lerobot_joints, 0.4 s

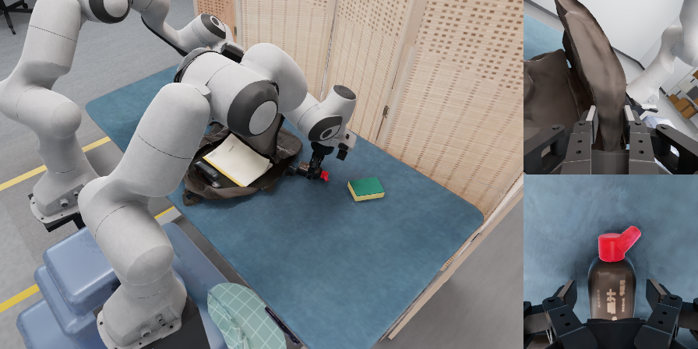R joints 0 40 4 -102 9 137 15, 633 -186 27, -9 15 -99, -89 -45 1, 70. L joints 22 42 -16 -92 -42 75 59, 512 125 206, -55 -80 -22, -73 34 59, 25. Camera -67 -737 942, 44 52 -73, 76 -65 0
{"right_j1.pos": -0.4, "right_j2.pos": 40.0, "right_j3.pos": 4.3, "right_j4.pos": -101.7, "right_j5.pos": 8.7, "right_j6.pos": 136.5, "right_j7.pos": 14.6, "right_grip.pos": 82, "left_j1.pos": 21.5, "left_j2.pos": 41.8, "left_j3.pos": -16.1, "left_j4.pos": -92.4, "left_j5.pos": -42.0, "left_j6.pos": 74.8, "left_j7.pos": 58.8, "left_grip.pos": 30}

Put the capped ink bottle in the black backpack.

{"right_j1.pos": -0.6, "right_j2.pos": 39.8, "right_j3.pos": 4.8, "right_j4.pos": -102.9, "right_j5.pos": 9.6, "right_j6.pos": 138.3, "right_j7.pos": 14.5, "right_grip.pos": 82, "left_j1.pos": 21.5, "left_j2.pos": 41.7, "left_j3.pos": -16.1, "left_j4.pos": -92.4, "left_j5.pos": -42.0, "left_j6.pos": 74.9, "left_j7.pos": 58.8, "left_grip.pos": 0}
